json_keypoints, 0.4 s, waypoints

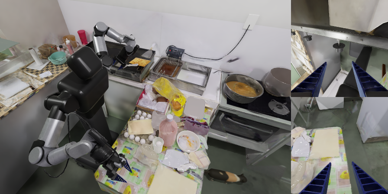R 486 -376 251, 79 -7 -61, -9 -100 0, 51. L -55 443 270, -55 -10 -83, 83 -1 -55, 64. Camera 661 -565 1108, -26 64 -72, 93 38 0
{"right": {"points": [391.7, -366.8, 325.1, 489.2, -340.1, 251.2, 482.7, -411.2, 251.5]}, "left": {"points": [11.2, 455.8, 369.4, -19.7, 443.1, 246.7, -89.8, 443.7, 293.1]}}

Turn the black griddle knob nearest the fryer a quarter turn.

{"right": {"points": [391.6, -366.6, 325.1, 489.1, -340.5, 251.2, 482.7, -410.6, 251.5]}, "left": {"points": [-25.8, 448.9, 285.1, -73.6, 436.6, 167.9, -136.3, 436.4, 223.5]}}
